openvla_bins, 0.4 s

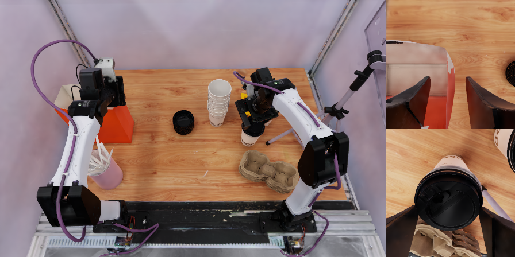R 239 -23 942, -10 25 96, 94 -30 17, 77. L -276 -120 872, 1 -43 90, 100 -1 -2, 45. Camera 945, -2 -52 -85

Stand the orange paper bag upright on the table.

128 130 132 128 128 128 224 128 133 136 128 129 128 135
